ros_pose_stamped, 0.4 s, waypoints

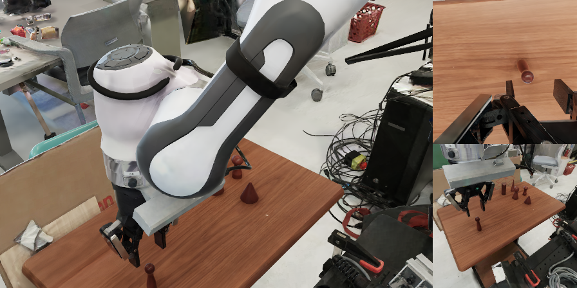R 524 205 109, 0 0 -100, 0 100 0, 50. Camera 74 507 703, 57 -58 -58, -72 -70 0
pose: {position: {x: 0.5241, y: 0.2047, z: 0.1094}, orientation: {x: -0.002, y: 1.000, z: -0.001, w: 0.001}}
gripper: {position: 0.0500}

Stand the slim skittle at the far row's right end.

pose: {position: {x: 0.5288, y: 0.2061, z: 0.0578}, orientation: {x: -0.003, y: 1.000, z: 0.000, w: -0.001}}
gripper: {position: 0.0496}
